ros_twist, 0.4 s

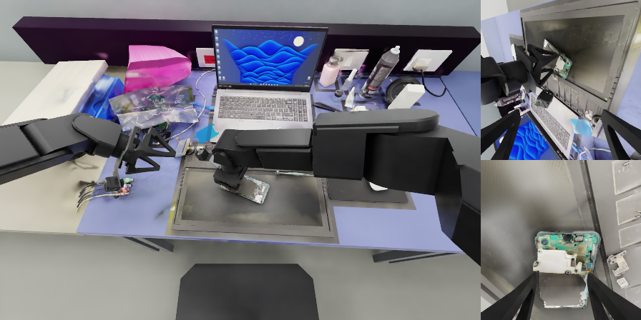R 484 43 42, -3 -6 -100, 92 -40 0, 55. L 484 220 159, 0 -76 -65, 0 65 -76, 89. Base. Camera 218 27 617, 50 0 -86, 0 -100 0

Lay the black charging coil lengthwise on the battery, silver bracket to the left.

right_twist: {linear: {x: 0.011, y: -0.004, z: -0.009}, angular: {x: 0.01, y: -0.01, z: 0.01}}
right_gripper: {position: 0.052}
left_twist: {linear: {x: 0.000, y: 0.000, z: 0.000}, angular: {x: 0.00, y: 0.00, z: 0.00}}
left_gripper: {position: 0.090}
cmd_vel: {linear: {x: 0.000, y: 0.000}, angular: {z: 0.000}}
